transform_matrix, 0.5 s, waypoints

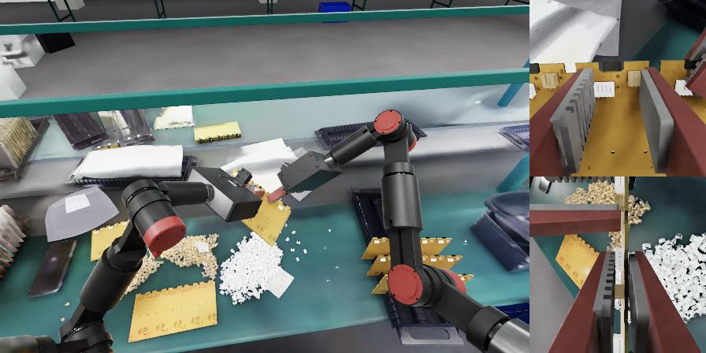R 504 -17 220, -3 72 -69, 57 -55 -60, 6. L 525 27 222, 57 -55 -60, -70 -72 -1, 22. Base. Head 0 45. Camera 108 2 685, 71 0 -70, 0 -100 0
right matrix: 0.819 0.573 -0.028 0.504 0.412 -0.554 0.723 -0.017 0.399 -0.604 -0.690 0.220; gripper: 0.006
left matrix: 0.428 -0.698 0.574 0.525 -0.425 -0.716 -0.554 0.027 0.797 -0.007 -0.603 0.222; gripper: 0.022
base: 0.000 0.000 0.000
head: 0.000 0.786

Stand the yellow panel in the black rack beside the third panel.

right matrix: 0.818 0.574 -0.031 0.504 0.416 -0.553 0.722 -0.017 0.397 -0.604 -0.691 0.220; gripper: 0.000
left matrix: 0.430 -0.697 0.573 0.524 -0.424 -0.717 -0.553 0.027 0.797 -0.005 -0.604 0.222; gripper: 0.037
head: 0.000 0.784
